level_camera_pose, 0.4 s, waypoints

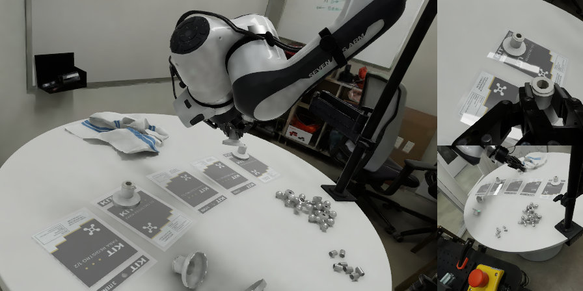R 109 268 693, 42 65 63, 90 -24 -36, 26. Camera 403, 11 41 91, 97 -25 0
R527567423542565563590476464026

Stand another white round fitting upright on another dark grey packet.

R519585435538544581590501457000
